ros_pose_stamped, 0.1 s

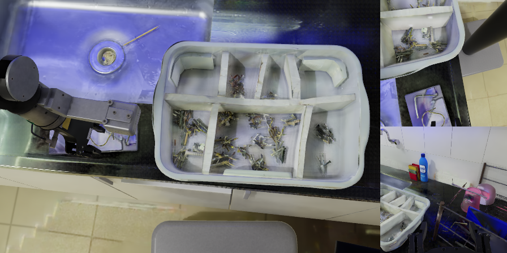R 255 -422 251, 90 37 -25, 39 -92 2, 70. L 329 230 73, -8 -22 -97, -98 19 4, 33. Camera 150 -4 867, 25 7 -97, 2 -100 -7
right_pose: {position: {x: 0.2551, y: -0.4215, z: 0.2514}, orientation: {x: -0.773, y: -0.162, z: -0.603, w: 0.113}}
right_gripper: {position: 0.0704}
left_pose: {position: {x: 0.3290, y: 0.2298, z: 0.0733}, orientation: {x: 0.635, y: -0.764, z: 0.058, w: 0.103}}
left_gripper: {position: 0.0331}

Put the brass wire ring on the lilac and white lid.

left_pose: {position: {x: 0.3327, y: 0.2287, z: 0.0814}, orientation: {x: 0.634, y: -0.764, z: 0.062, w: 0.099}}
left_gripper: {position: 0.0333}
